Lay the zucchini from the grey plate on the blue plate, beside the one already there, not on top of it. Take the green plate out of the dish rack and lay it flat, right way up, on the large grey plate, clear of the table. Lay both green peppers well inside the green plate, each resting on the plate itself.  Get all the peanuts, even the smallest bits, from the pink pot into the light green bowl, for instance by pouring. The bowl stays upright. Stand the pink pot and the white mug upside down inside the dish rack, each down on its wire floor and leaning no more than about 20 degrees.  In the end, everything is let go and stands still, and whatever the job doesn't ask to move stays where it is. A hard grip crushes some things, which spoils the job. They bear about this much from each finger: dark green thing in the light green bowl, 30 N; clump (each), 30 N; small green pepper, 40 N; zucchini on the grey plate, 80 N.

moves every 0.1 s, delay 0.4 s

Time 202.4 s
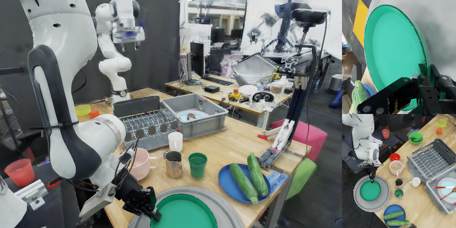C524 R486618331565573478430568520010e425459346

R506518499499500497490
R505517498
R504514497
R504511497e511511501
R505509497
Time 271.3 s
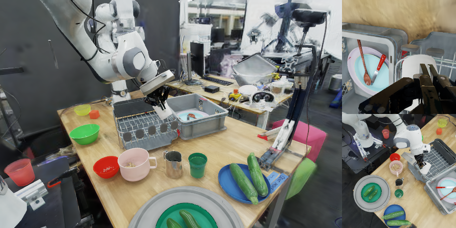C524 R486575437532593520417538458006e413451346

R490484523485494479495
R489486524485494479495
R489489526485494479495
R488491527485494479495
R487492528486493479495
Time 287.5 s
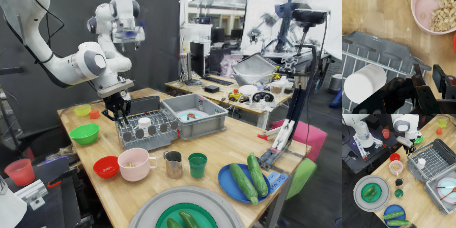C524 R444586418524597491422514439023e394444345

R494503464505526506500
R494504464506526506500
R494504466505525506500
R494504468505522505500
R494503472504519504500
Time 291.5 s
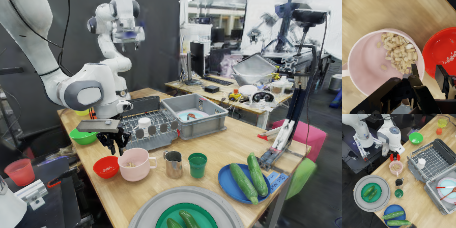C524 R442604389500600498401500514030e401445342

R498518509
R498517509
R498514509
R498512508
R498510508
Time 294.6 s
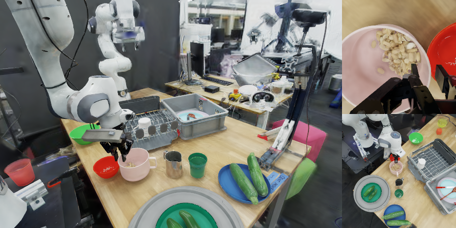C524 R442613392500600499401500515030e411451348

R498500499500500500495
R498501498
R498501498
R498501499
R498501499
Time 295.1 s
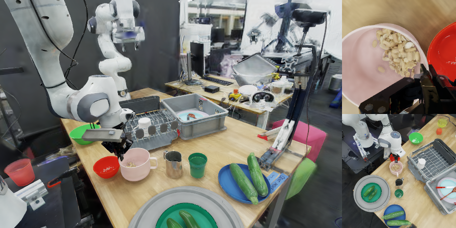C524 R443612392500600500401500515004e410451348

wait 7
R502494501500506500496
R504487503500512500496
R508487505500520500496
R512487506500524500496
R516489507500527500496
R517491509499528500496
R518493511499528500496
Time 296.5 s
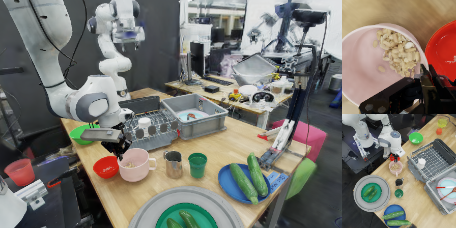C524 R442612392500600500403500524004e410450347

R519493512499528500496
R519494513499528500496
R519496513499528500496
R516497511499520500496
R513501510499515501496
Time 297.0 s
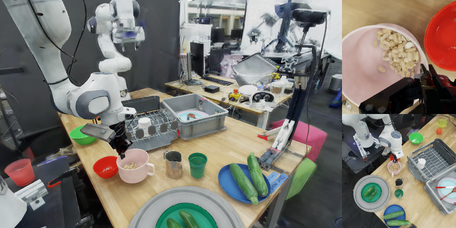C524 R445610393500600500414500552004e409450347

R512505508499512501496
R512508508499512501496
R512510508499512501496
R512509509500510501496
R511507509500507501496
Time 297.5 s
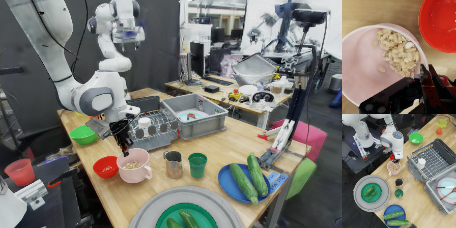C524 R448609396501600500432500573004e408450349

R510504509500505500496
R510502509501503500496
R509501509
R510501508
R508501507
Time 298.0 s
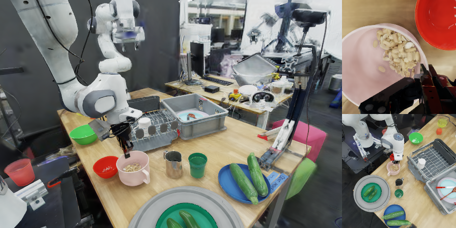C524 R449612396500600499439501579004e410452351

R506501505
R503501502
hold
R500500498
R499500497
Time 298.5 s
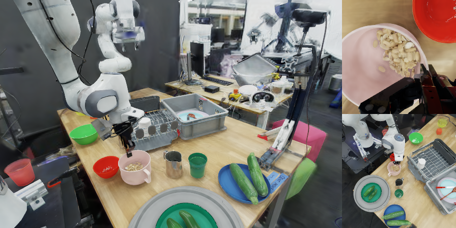C524 R451612398500600500442500581004e411452351

R499500498
R499500498
R499500498
R499500498
R499500498
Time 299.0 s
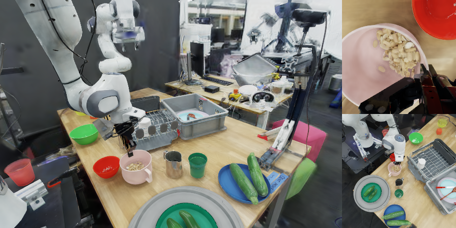C524 R451612398500600500441500581004e411453352

R499500498
R499500498
R499500498
R499500498
R499500498
R499500498
R499500498
R499500498
R499500498
R499500498499501500528
R499500499499501500528
R499500499499500500527
R500498503500500500516
R500498504501500499506
R500498504
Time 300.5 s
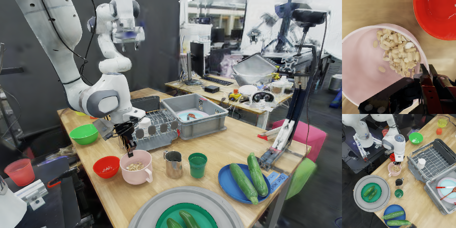C524 R451613397499600499441500581016e411453352

R501498504
R501498503
R502498503
R502498502
R501499502
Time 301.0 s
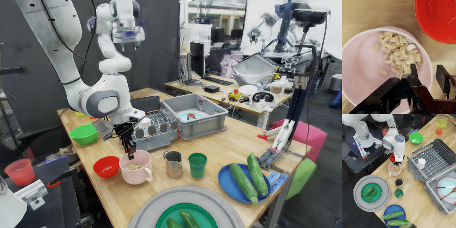C524 R451613397499600499440500580032e411453352

hold
R500476501
R500453501
R504450493500506506500
R508456482500511513500
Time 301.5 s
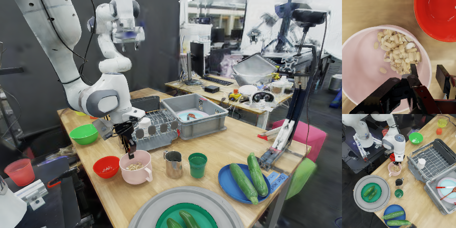C524 R451612398500600500441500581032e410451351

R513469473500514517500
R516480473501516520500
R517488476502516521500
R517492481503516522500
R518494483503516522500
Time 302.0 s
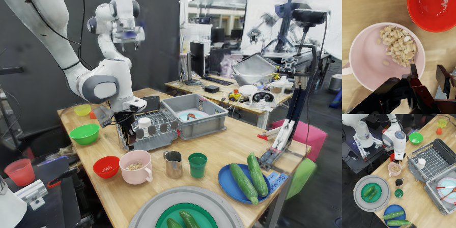C524 R454598396493600501451496587032e404447344

R519497484503517523500
R520501485504517523500
R521503486504518523500
R522505486505518523500
R522506486505518523500
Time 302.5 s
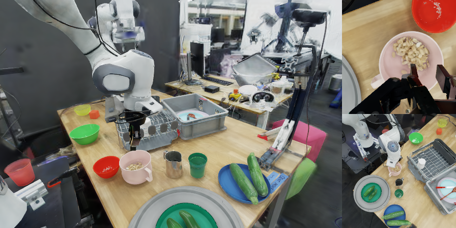C524 R460592386471595506476487596032e406447339

R522506486505519523500
R523506486504519523500
R523506487504520523500
R524507487504520523500
R524509487504521523500
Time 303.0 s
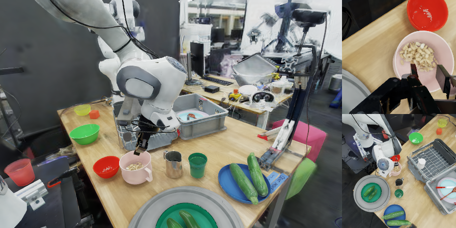C524 R466592378451585518504481598032e418452337

R525511487504521523500
R525514486504521523500
R526516486504521523500
R526519486504521523500
R527521486504521523500
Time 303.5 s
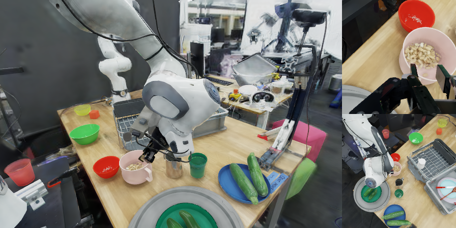C524 R472592372439572533530483594032e429459334

R527524485504521523500
R528526485504521523500
R514531498504515517500
R500534511504509511500
R489533522503504507500
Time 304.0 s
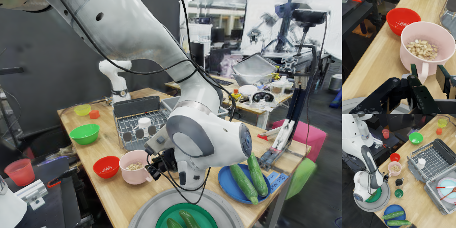C524 R480597364434554552558493581032e443473327

R489524523502502504500
R491522521
R492520518
R491519515501503501500
R491518513501503501500
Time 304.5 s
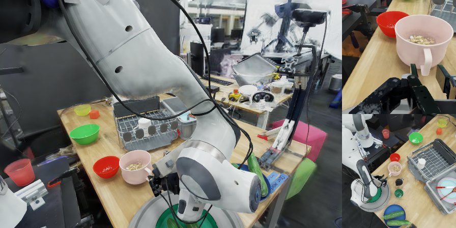C524 R480608365433543561567500574032e450484324

R492517511501503501500
R494515510501503500500
R495514509502503500500
R495513509502503500500
R495513509502503500500
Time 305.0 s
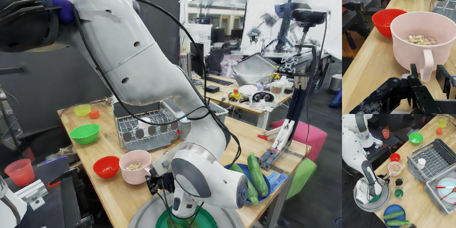C524 R476612370433543560567501574032e451486326

R495514509
R496512507
R498510506
R499508505
R500507504
